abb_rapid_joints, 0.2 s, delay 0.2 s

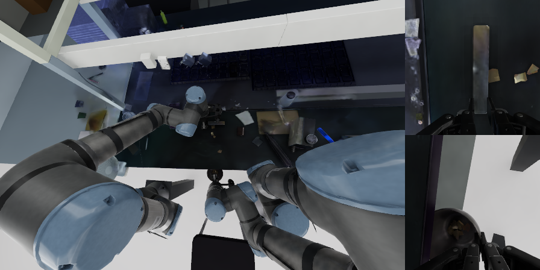R joints 25 -89 -161 -23 76 193, 95 -33 -36, 25 5 -97, -95 -20 -25, 5. L joints -107 -107 -119 -44 90 72, 436 31 29, 0 0 -100, -100 -1 0, 21. Camera 153 -86 782, 26 17 -95, 5 -98 -17
T_ROB_R: MoveAbsJ [24.5,-89.0,-161.3,-22.9,75.5,192.6], vmax, fine, tool0;
T_ROB_R: g_MoveTo 5.2;
T_ROB_L: MoveAbsJ [-107.2,-107.1,-119.1,-43.8,90.2,71.9], vmax, fine, tool0;
T_ROB_L: g_MoveTo 21.4;

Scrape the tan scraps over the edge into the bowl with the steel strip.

T_ROB_R: MoveAbsJ [24.5,-88.8,-161.4,-23.0,75.6,192.6], vmax, fine, tool0;
T_ROB_R: g_MoveTo 0.3;
T_ROB_L: MoveAbsJ [-107.0,-109.3,-118.6,-42.0,90.2,72.1], vmax, fine, tool0;
T_ROB_L: g_MoveTo 35.2;
